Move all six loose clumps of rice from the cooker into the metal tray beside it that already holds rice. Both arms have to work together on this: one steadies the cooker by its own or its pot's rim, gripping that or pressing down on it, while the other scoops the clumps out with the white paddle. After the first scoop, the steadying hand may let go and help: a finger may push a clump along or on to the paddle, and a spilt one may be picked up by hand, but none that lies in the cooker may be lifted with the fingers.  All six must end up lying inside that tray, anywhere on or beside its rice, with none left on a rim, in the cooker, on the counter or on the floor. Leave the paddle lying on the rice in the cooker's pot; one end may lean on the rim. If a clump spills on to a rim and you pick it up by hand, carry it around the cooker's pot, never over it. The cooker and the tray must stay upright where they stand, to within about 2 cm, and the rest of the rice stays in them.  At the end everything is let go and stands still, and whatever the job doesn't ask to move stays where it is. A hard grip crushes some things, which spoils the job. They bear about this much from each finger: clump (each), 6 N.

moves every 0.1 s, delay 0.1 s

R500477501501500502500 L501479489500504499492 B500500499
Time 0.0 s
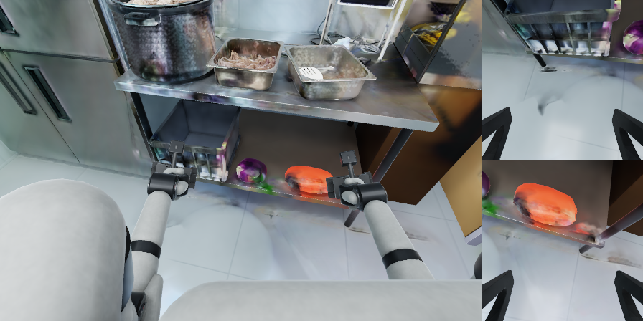C545 R590660380518567572597477497089e575604266 L448654389490564576598520496089e454603269

R500457500501500504500 L502459478501509497492
R501444502502500504494 L500447473503511497488
R503446500501500504494 L497455469501510498492
R501449499500499505493 L503458468499511497488
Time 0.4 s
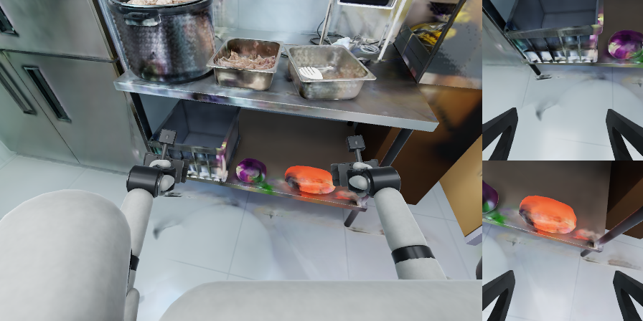C545 R590643381515567573598481497085e577604264 L448636382500562578598517486076e446603261

R501447501501499505500 L503456470500511497492
R501444502502499505494 L503452471501511497487
R500445502502499505500 L505455470500512497491
R500445502502499505494 L505456470500512497488
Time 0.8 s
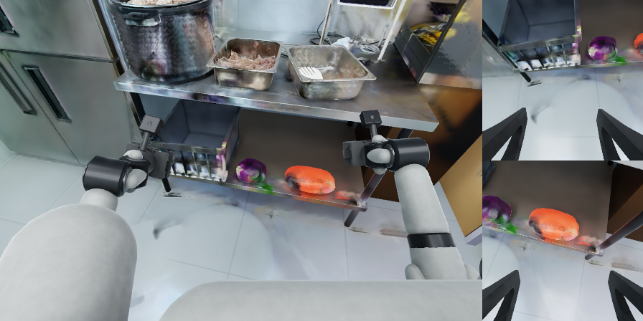C545 R590621381510567574599488497077e580602267 L448615371515561578595513472059e436599251

R500444502502500505500 L505455470500511497492
R499443503502500505494 L506454470500511497488
R497443503502499506500 L504454471500512499492
R497443503502499506494 L505455472500512499488
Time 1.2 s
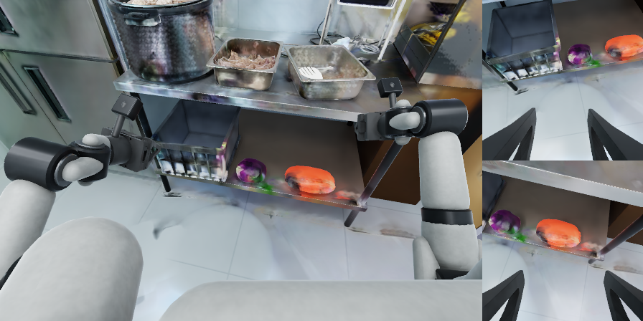C545 R590599381506566575600494497069e581597275 L448594359530558576591508459043e422588244

R498442503502499505500 L508460470499512498491
R497464502502499503500 L508468475499511498487
R507488500 L506474479499508497492
R504508498 L506475480499508497500
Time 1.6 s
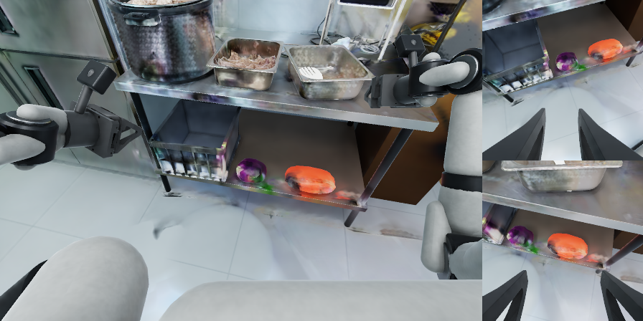C545 R588579383501563578600500499064e584589283 L449575349541556572584507446027e415576239

R503507498 L503483487500505498500e497489491
R503505499 L503483488500505498492e496487491
R503504499 L502478485499506498492
R503504499 L502471482500507497495
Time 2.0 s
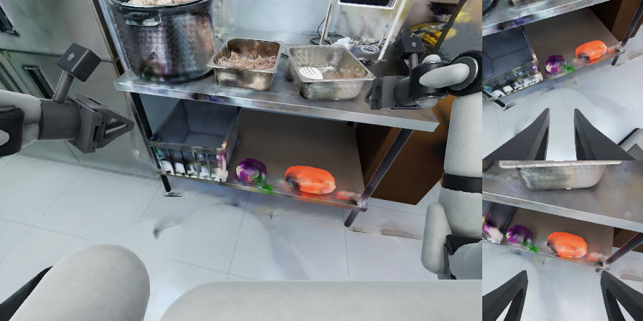C545 R588580382501563577600500499064e584590283 L450566343549555568579505439019e414573236

R502502499 L501482489500504498500
R502501499 L501480489500504498492
L502474484499506498492e496486496
L501467484501506498500e495483496
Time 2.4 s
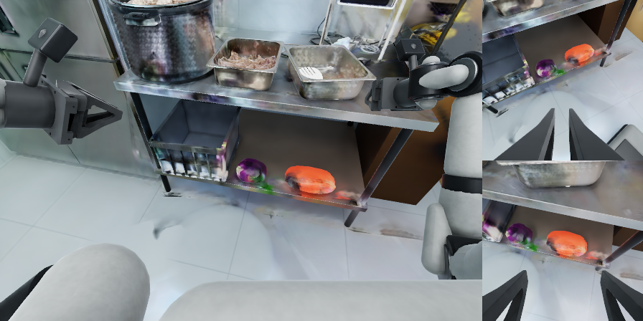C545 R589581382501564577600500499064e584590283 L450556337555553565575503434010e414571236

L503484490499505498500
L503491491498505498492
L501487490499504499492
L500485492500503499500
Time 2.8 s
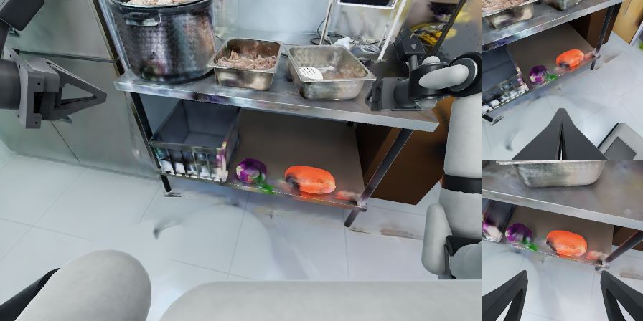C545 R589581382501564577600500498064e584590283 L451547332561551561570502428000e413566235

L501489493500503499500
L501490494
L500491496500502499500
L501492497e498493497
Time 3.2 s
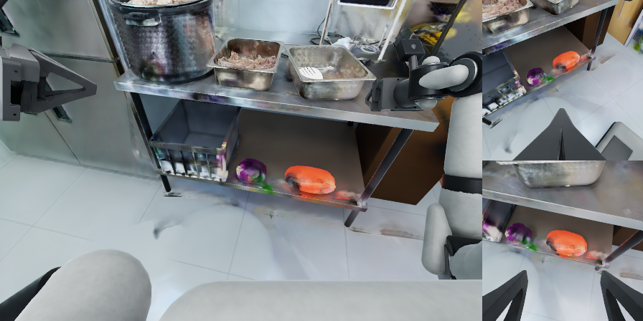C545 R589581382501564577600500498064e584590283 L451543329563550559568501426000e412565235

L500493497e499493497
L502496496500502500500
L502497497
L501496498
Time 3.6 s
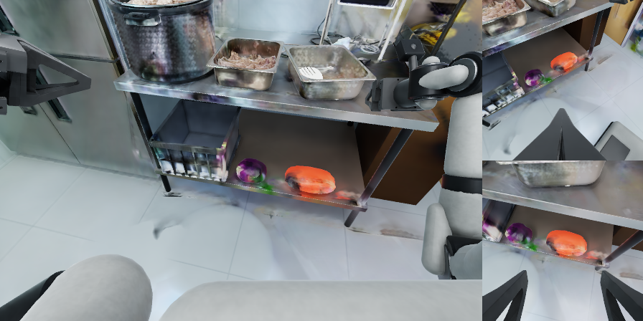C545 R589581382501564577600500498064e584590283 L451540328564550558567501425000e412563235

hold
hold
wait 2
Re514494496
Re518488491
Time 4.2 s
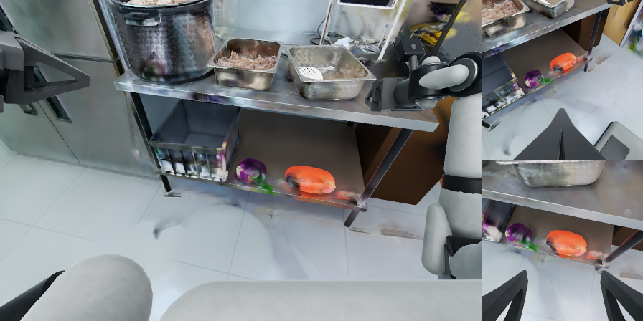C545 R589581382501564577600500499064e585589282 L451539328565550558566501425000e412563235

R502499501e514484489
Re509481488
R500498501e511478487
R504498501e513477487
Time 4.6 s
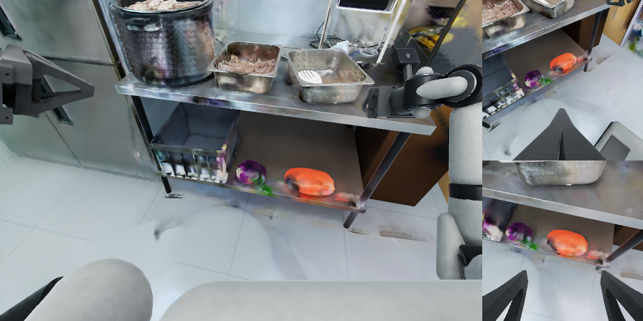C545 R585583382500564577600500500064e586587279 L448540326564550558567501425000e411563231

R501501499e512479486
R501504499e510480486 L500503500
R500504499e511479486 L500503500
R501504499e510478486 L500503499
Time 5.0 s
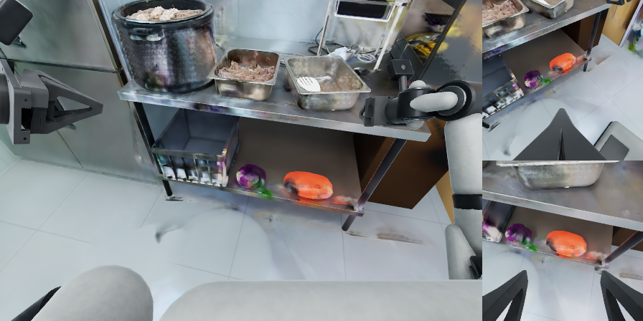C546 R588591380500564577600499500064e592589273 L450549324564550559567501426000e416567224

R500503499e510478487 L500503499
R501503500e510477488 L500503499
R500503500e510477489 L501503500
R500504499e509477489 L501503499
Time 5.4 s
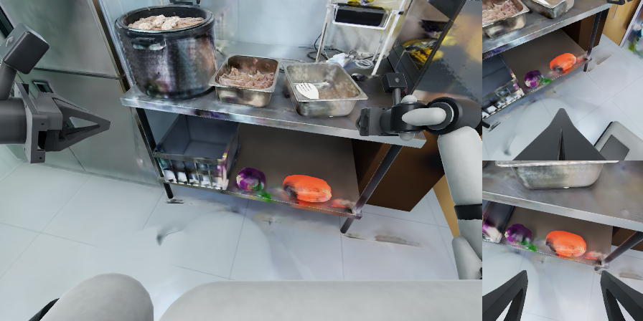C546 R587598384500564577600500501064e595589273 L450556325563550559568501427000e419570221

R500503499e510476490 L501503499
R500503499e510475491 L500503499
R500503499e510475492 L500503500
R501504499e510474492 L501503500
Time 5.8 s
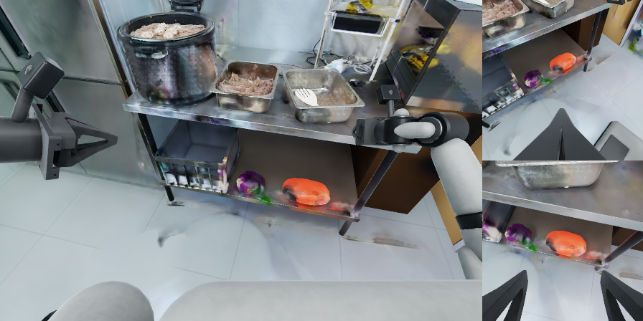C545 R589601379501564577600500500064e598584265 L451559322564550558567501426000e422567215

R501504500e510473493 L501503499
R501503499e509473494 L501503499
R500503499e509472495 L500503500
R501503500 L501503499
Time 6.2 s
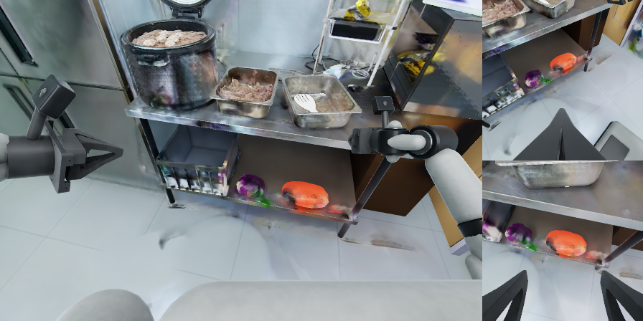C546 R589613382500564577600500501064e601589267 L452572324563550559568501427000e425574213

R500504499 L500503499
R500505500 L501504500
R499506500 L501505500
R500505499 L500504500
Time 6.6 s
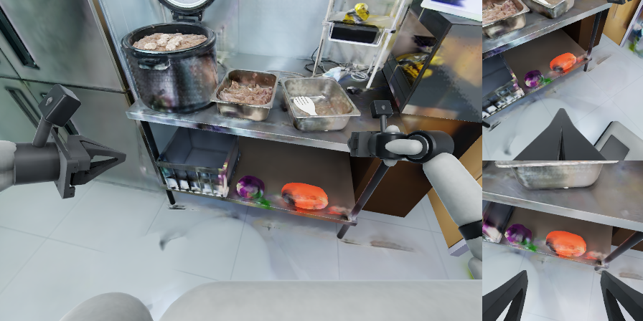C545 R588617383500564577600500500064e601589267 L451575326564550559567501426000e424575213

L500502500
hold
hold
hold
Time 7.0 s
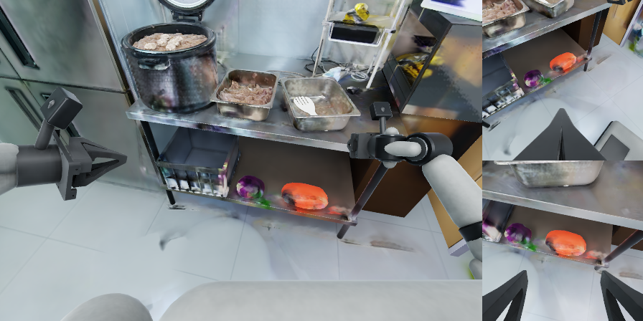C545 R588618383500564577600500500064e601589267 L451576326564550559567501426000e424575213

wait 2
B504503499
B508506498
B512509498
B514512497
B515513497
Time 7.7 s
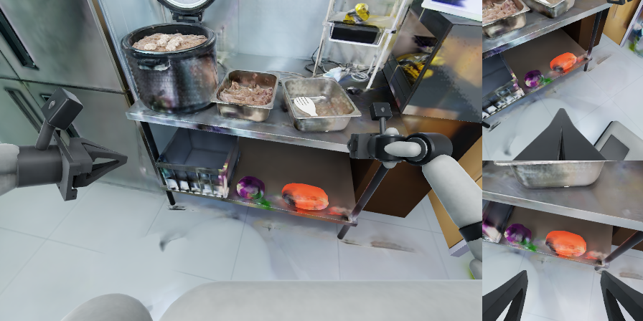C545 R588618383500564577600500500064e601589267 L450576326564550559567501426000e424575214

B515513497
B515513497
B515512497
B515512497
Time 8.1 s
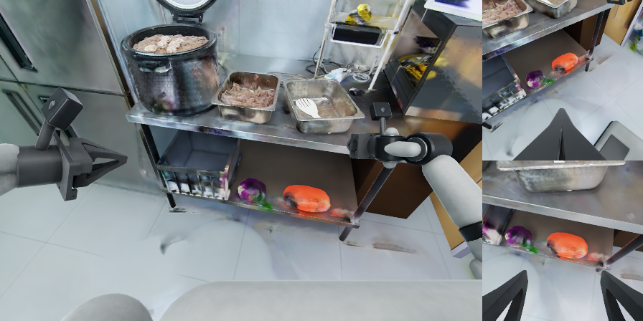C545 R589615385501564577600500499064e601585269 L451573329564550558567501426000e424572216

B515512497
B515512497
B515513497
B515513497
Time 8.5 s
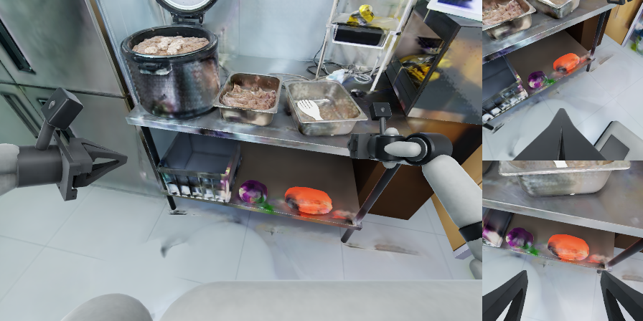C546 R588618381501564577600500500064e600589265 L450576325564550558567501426000e423576213

B515513497
B515512497
B515512497
B514512497
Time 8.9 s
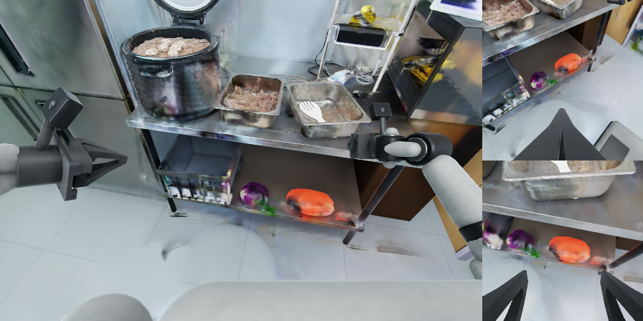C546 R591619381500564577600500500064e604589265 L454577323564550559567501426000e428576211

B514513497
B514513497
B515513497
B515512497
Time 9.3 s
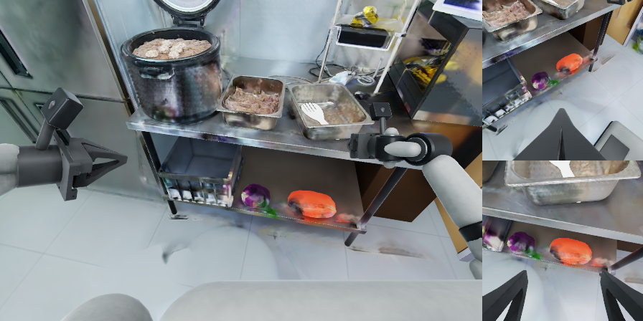C545 R587616384500564577600500500064e600587268 L450574326563550559568501426000e424574214

B515512497
B515512497
B515512497
B515513498
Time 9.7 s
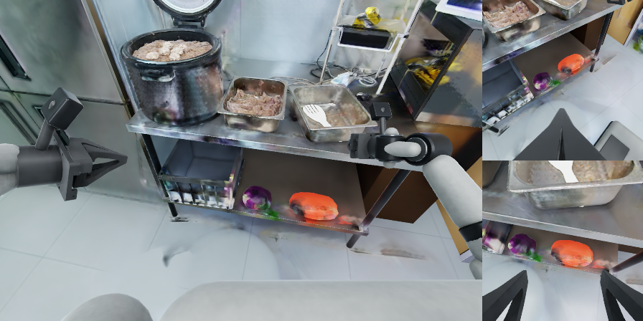C546 R585618381500564577600500500064e598589265 L447576324564550559567501426000e421576211

B515513497
B515513497
B515512497
B515512497
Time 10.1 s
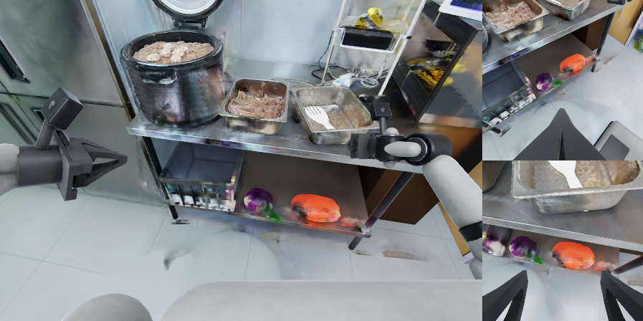C545 R586619385500564577600500500064e599589269 L448577327563550559568501426000e423576215

B514512497
B514513497
B514513497
B515513497
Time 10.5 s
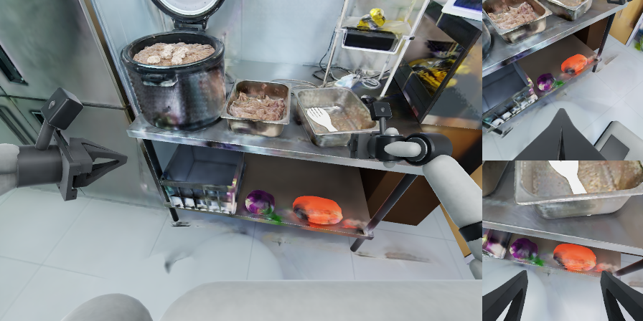C546 R585617383500564577600500501064e598587267 L448575325563550559568501427000e422574213

B515512497
B515512497
B515512497
B515512497
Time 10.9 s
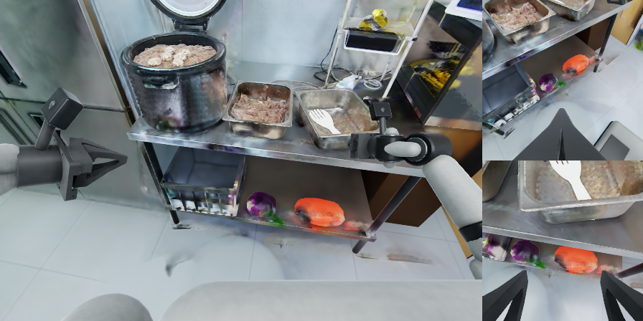C546 R585618381500564577600500500064e597588265 L447576324564550559567501426000e421575211

B515513497
B515513497
B515513497
B515513498
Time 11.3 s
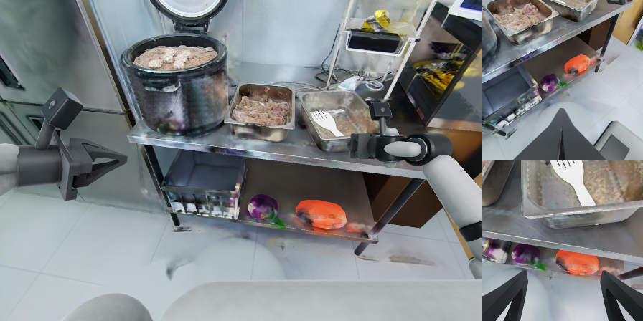C546 R587618382500564577600500500064e600588266 L449575324563550559568501426000e424575212

B514512498
B514512497
B514512497
B515512497
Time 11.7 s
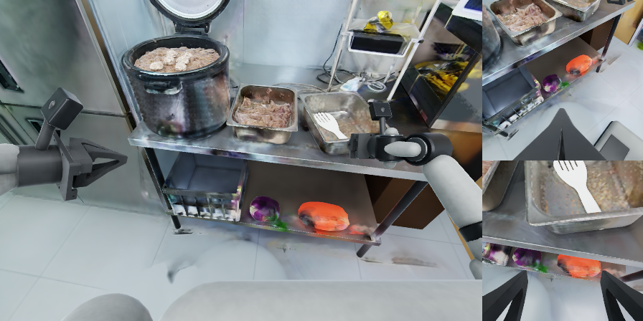C546 R592615383501564577600500500064e604586267 L454573326564550559567501426000e428572214

B515513497
B515513497
B515513497
B515512497
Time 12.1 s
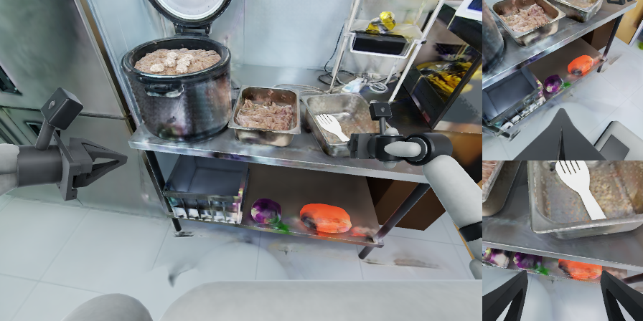C546 R588618381501564577600500499064e600588265 L450576325564550558567501426000e423575212

B515512497
B515512497
B515513497
B514513497
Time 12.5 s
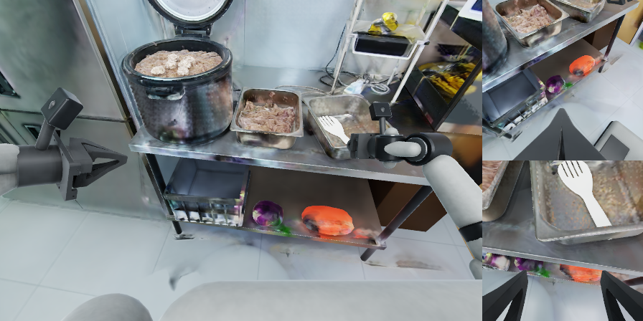C545 R588616384500564577600500500064e601587268 L451574327564550559567501426000e425574214

B514513497
B514512497
B515512497
B515512497
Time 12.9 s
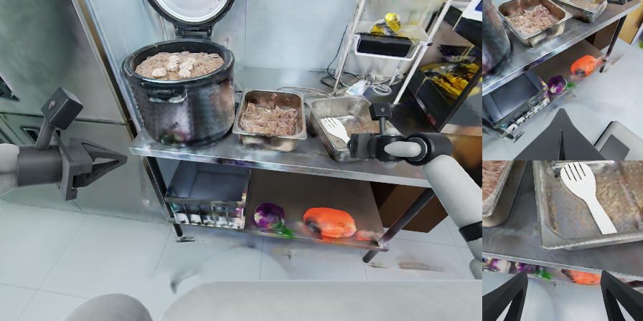C545 R589617384501564577600500499064e601587268 L451575328564550558567501426000e424574215

B515512497
B515513497
B515513497
B515513497
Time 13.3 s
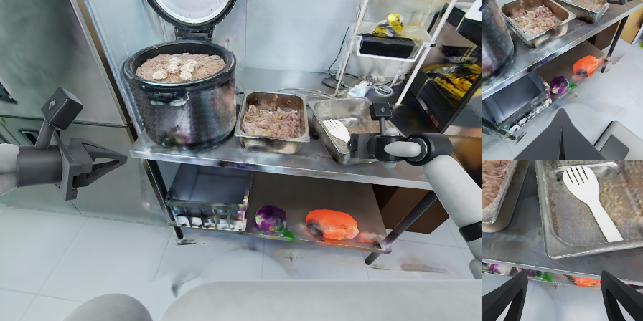C545 R587618382500564577600500500064e600588266 L450576325564550559567501426000e423575213

B515513497
B515512497
B514512497
B514512497
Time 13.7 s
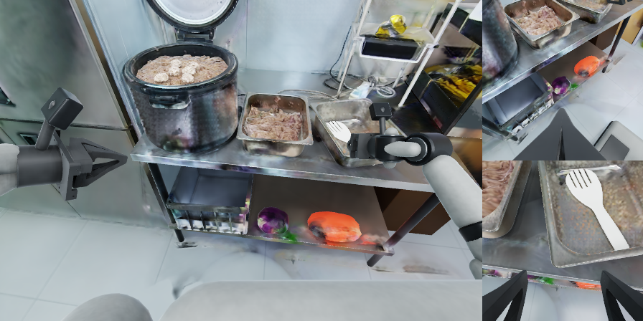C545 R590619381500564577600500500064e603590265 L453577325564550559567501426000e426577212

B514512497
B515513497
B515513497
B515513497
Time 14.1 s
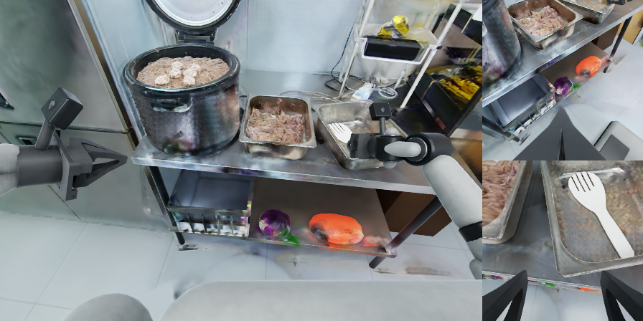C545 R584618384500564577600500501064e598589268 L447576325563550559568501427000e422576213

B515513498
B515512497
B515512497
B515512497
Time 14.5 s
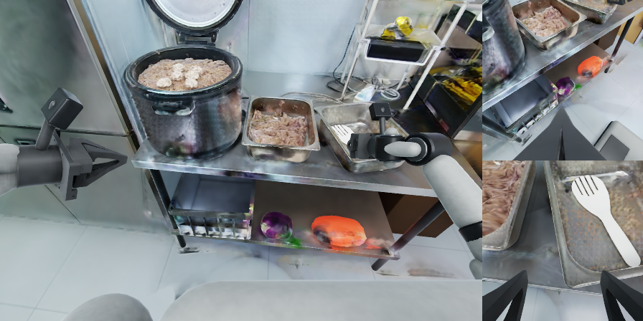C545 R591616382501564577600500499064e603586266 L453574326564550558567501426000e426573213

B514512497
B514513497
B514513497
B515513497
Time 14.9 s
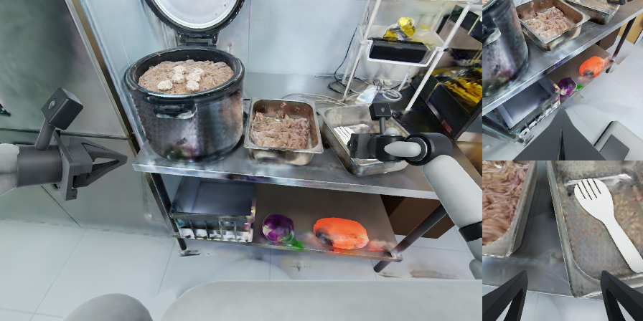C545 R583618384501564577600500499064e595588268 L445576328564550558567501426000e418575215

B515513497
B515512497
B515512497
B515512497
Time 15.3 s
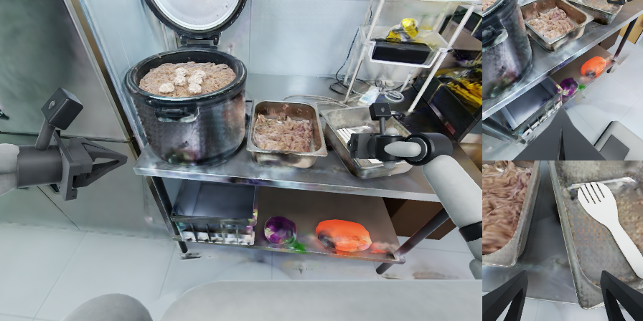C546 R587616382500564577600500501064e601586266 L450574324563550559568501426000e425573212

B515512497
B515513498
B514513497
B514513497
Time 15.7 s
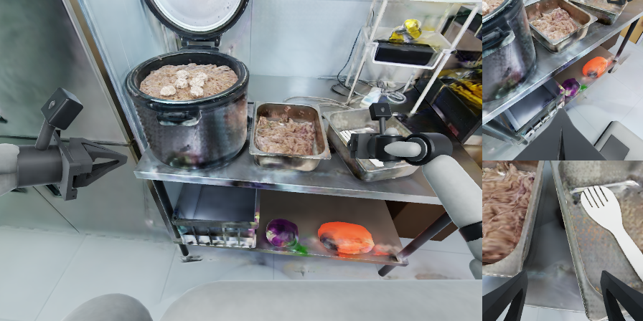C546 R588618385500564577600500500064e601589269 L451576327564550559567501426000e425576215

B514513497
B515512497
B515512497
B515512497
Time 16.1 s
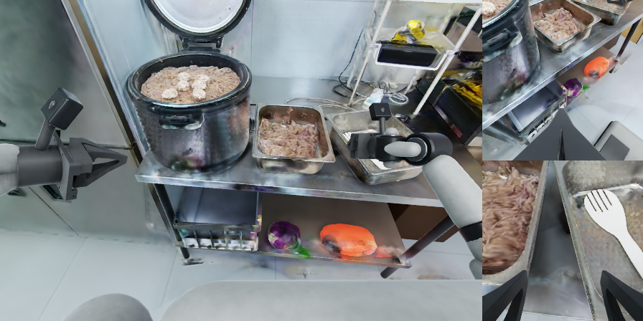C545 R592619383500564577600500500064e604589267 L454577326564550559567501426000e428576213

B515513497
B515513497
B515513497
B515513497
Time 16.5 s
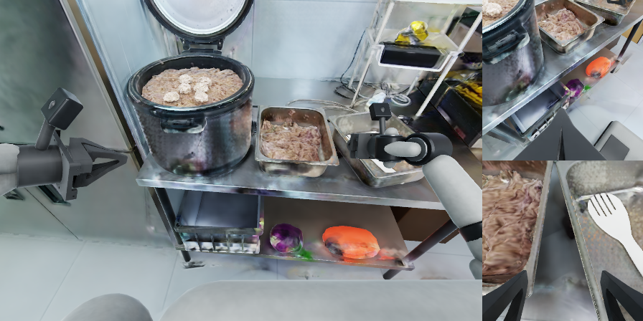C546 R588619385501564577600500499064e599589269 L450577330564550558566501425000e422576218

B514512497
B514512497
B514512498
B515512497
